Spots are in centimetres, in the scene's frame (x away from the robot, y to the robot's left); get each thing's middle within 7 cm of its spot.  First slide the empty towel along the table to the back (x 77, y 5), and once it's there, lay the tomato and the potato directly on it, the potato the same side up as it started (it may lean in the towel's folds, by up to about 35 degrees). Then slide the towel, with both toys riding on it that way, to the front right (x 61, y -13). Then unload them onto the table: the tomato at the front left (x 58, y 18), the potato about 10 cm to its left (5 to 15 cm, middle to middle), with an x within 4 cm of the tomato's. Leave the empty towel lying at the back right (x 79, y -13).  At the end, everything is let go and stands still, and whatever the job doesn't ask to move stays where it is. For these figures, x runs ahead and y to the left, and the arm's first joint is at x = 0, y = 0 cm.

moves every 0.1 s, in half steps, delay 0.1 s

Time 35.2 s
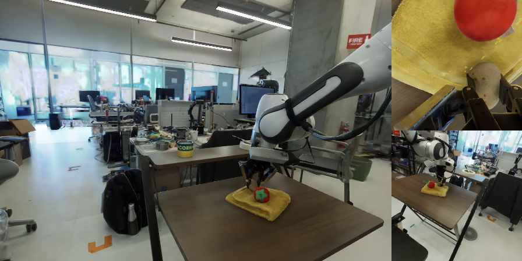C510 R557586421492599513401491506031e617470320

R507500503499500496535
R507500503498500494535
R507498503498498494526
R507484500498498494516
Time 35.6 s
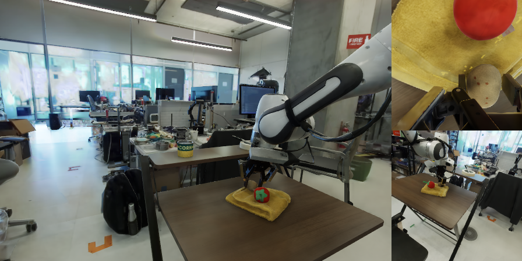C510 R557586421492599513401491506060e617471320

R508470497499500496506
R497452492
R488436484
R485438479501486494500
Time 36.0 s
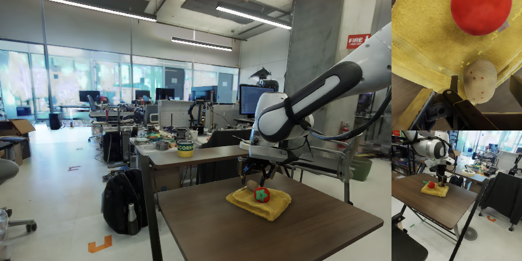C510 R556584422492599514401491506066e616470320

R487448475501474494500
R485462469507448495506
R481472467509430496506
R471478467512414499509
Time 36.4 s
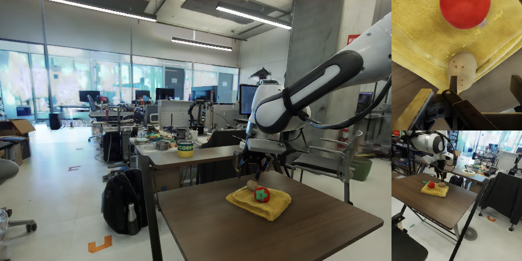C510 R550577421489598515401492485072e616467319

R462480468513408501500
R456482470514404502508
R449484473515404504500
R443488475516402506508
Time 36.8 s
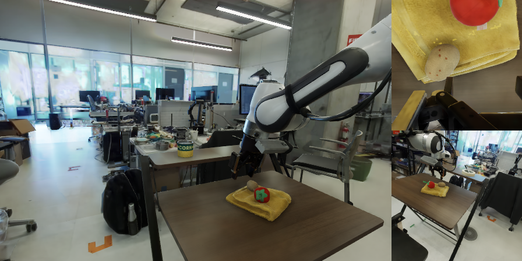C510 R543576417482597514419493441080e618466320

R439496477517402507505
R448504483517410507506
R457510489516418506500
R467516499513440505500
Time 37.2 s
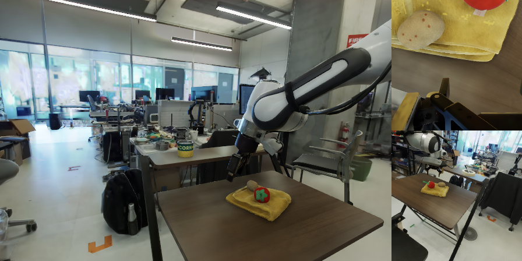C510 R535575413474596510451496413087e620468320

R472522503510460503500
R481530504506478501500
R485536503503490500500
R491526504
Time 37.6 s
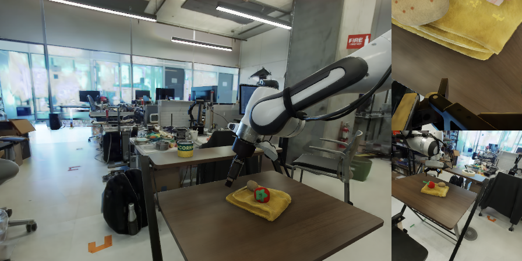C510 R532579412470595508469499405088e620473321

R492512506
R493500507
R494492509
R495492506
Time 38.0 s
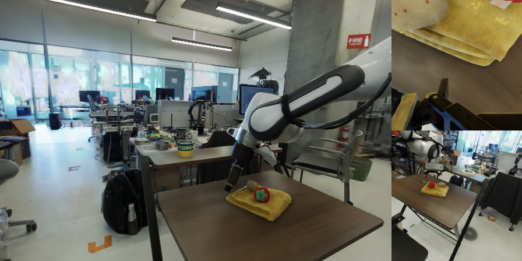C510 R531583412470595508470498405088e619476321

R493492505
R497496502
hold
hold
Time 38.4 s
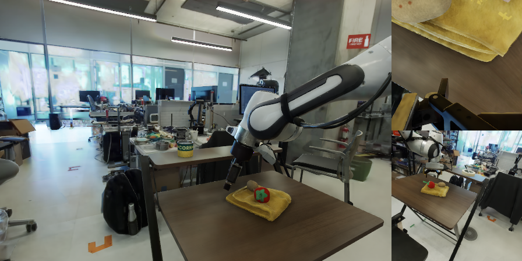C510 R531582413470595509471500404088e619476321

hold
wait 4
R500512500
R501526502500504500500
R503548505
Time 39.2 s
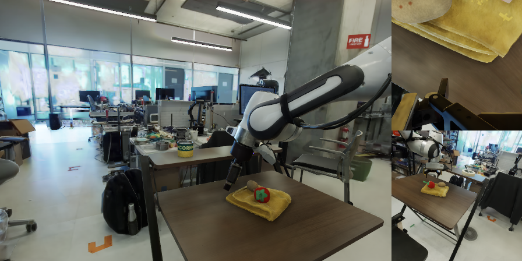C510 R531582412470595509471500404088e619477321

R503564508500508500500
R503564510503506500500
R501556512503506500500
R505534511504504499500
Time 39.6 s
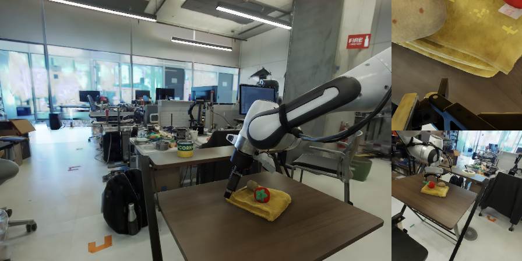C510 R532590412470595507469498405088e618482321

R512516513506502501500
R529504509507502500500
R546498506507500500500
R571498496505500497500
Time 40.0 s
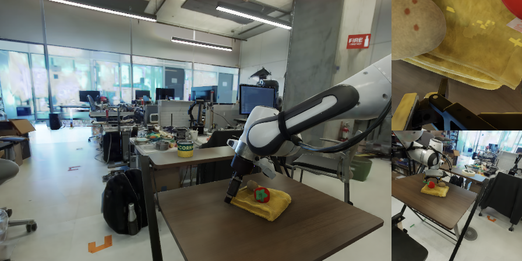C510 R533594413470595508468498405088e618485321

R590496485501500494500
R606490476500500493500
R615486469500498490500
R622484464499498488500
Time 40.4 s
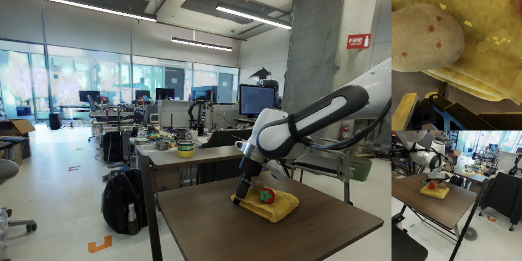C510 R542595413472596508467499406088e623482322

R623486459498498487500
R625486457498498487500
R623486456499498488500
R623486456499498488500
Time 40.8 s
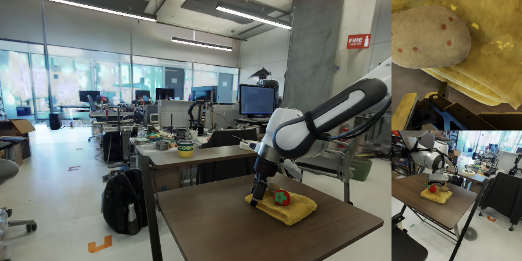C510 R556596411477597507467499405088e631474324

R625486455499498488500
R625486455499498488500
R625486455497498490500
R617486458499498491500
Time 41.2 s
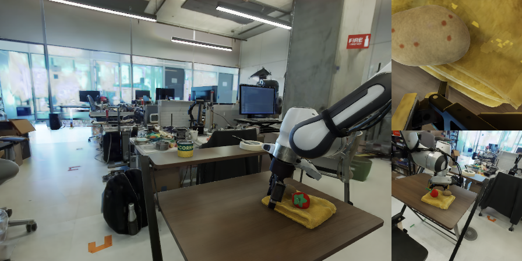C510 R571596407482598505467499406088e638467324

R610486458500496493500
R589486463501496494500
R570486467501496494500
R549486472
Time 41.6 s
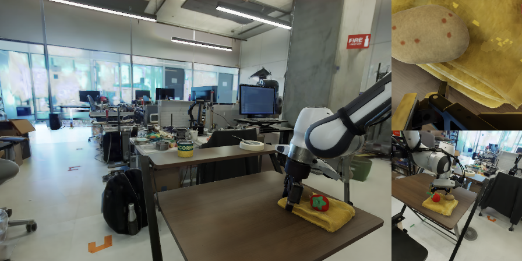C510 R585596404485599503467498406088e643462323

R533486477
R520472480
R514460485
R507422485
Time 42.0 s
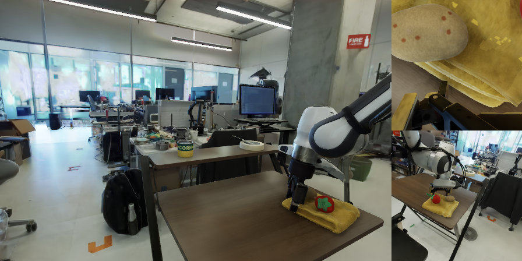C510 R586595404486599503467498406088e644460322

R498390484
R504382475
R515386462
R527414456496518501500
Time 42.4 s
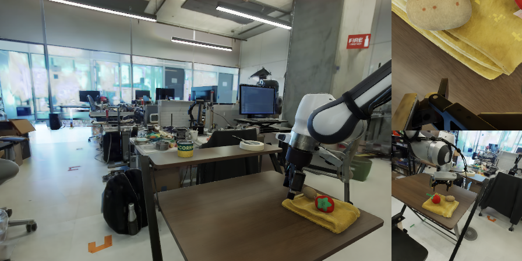C510 R583583406486599506469501405088e644453320

R535442453493534500500
R543458450491560501500
R547464449491580501500
R559468448494594502495
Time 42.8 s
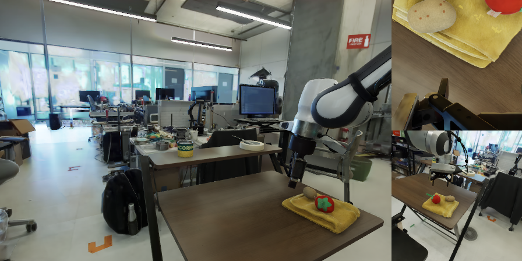C510 R584574404487599506454499411088e644445317

R564468449496600501495
R574472445497604500494
R580476443497606500500
R584478442497606500500
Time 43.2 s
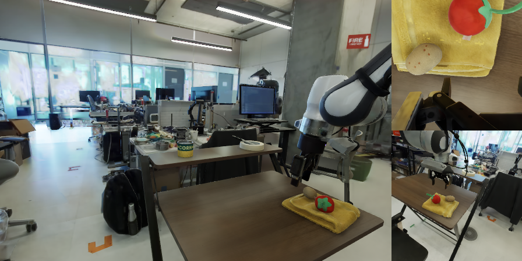C510 R591572399490599508415496448080e641437312

R587480440498606501500
R584482442498606501500
R582484443498604501500
R568486451498588501495
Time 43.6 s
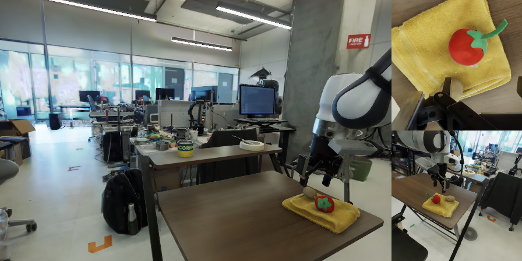C510 R599572395495599509401496489080e638432309

R556488458500572503495
R543498464501548502500
R539508469502530503500
R533506474502520503500
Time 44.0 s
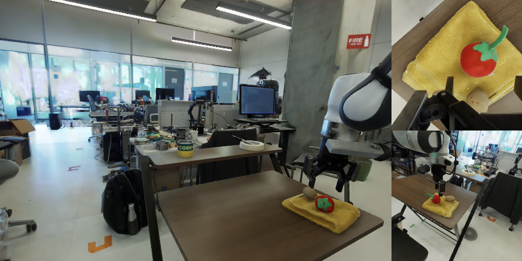C510 R605573391498600509402496521075e636429306

R529502479502514503500
R526496484503512500500
R522494486503510500500
R521494485504510502500
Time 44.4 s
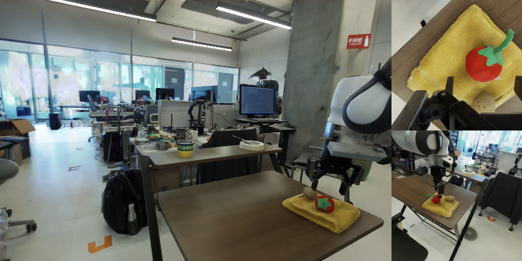C510 R606574390498600509403496523075e635429306

R521494485504508502500
R521492485501506502500
R515490487
R506490491
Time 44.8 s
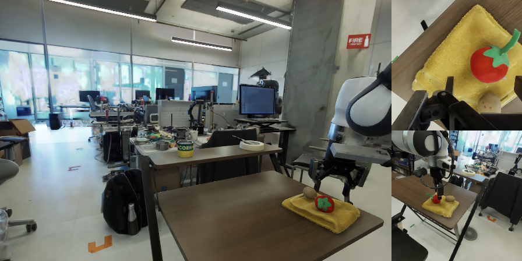C510 R608574389498599510404495526075e635428306

R499492496
hold
hold
R500504503
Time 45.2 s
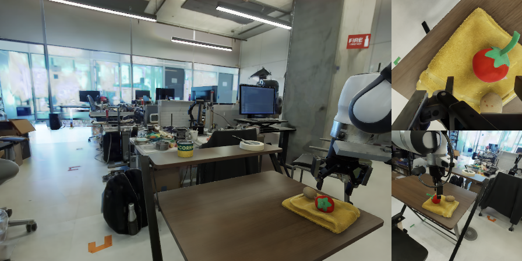C510 R609573388498599510404495527075e635427304

R502506503
R501506504
R501504504
R500504503
R500504503
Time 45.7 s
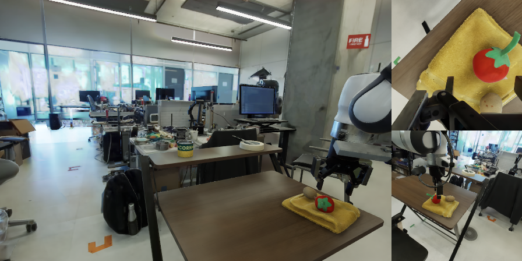C510 R609573388498599510404495526075e635427304

R500504503
R500504503
R487512502
R474520499
R468542501
R467560506
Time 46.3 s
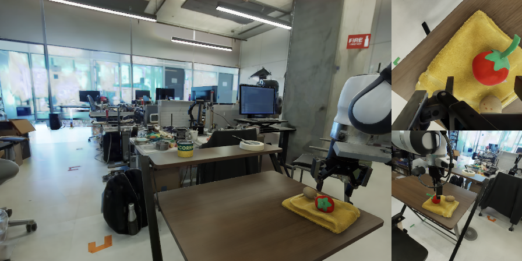C510 R608574387498600510403495525075e635427305

R477562512
R486560515
R493542517503506500500
R494526519503506500500
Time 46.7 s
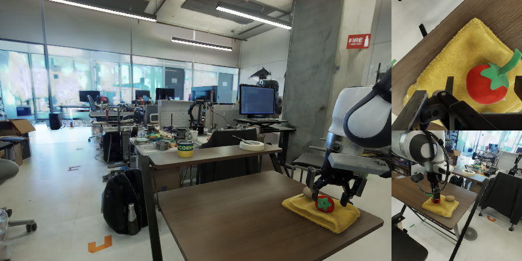C510 R605583386497600509403495524075e632432308

R494514516503506500500
R493506515503506500500
R492504513503506500500
R493504510502506499500
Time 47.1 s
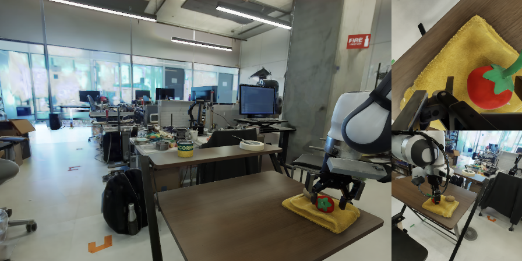C510 R605584387497600509403495524075e632434310

R494502509502506499460
R494502509502506499460
R494502509502506499460
R495502506502504499460
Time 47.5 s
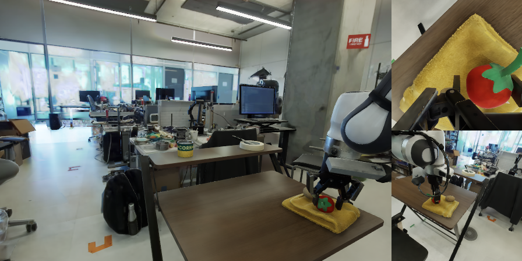C510 R605584388497599510403495525056e632434310

R496502505500502500460
R500502503500500500460
R501502502500500500460
R503502500500500500460
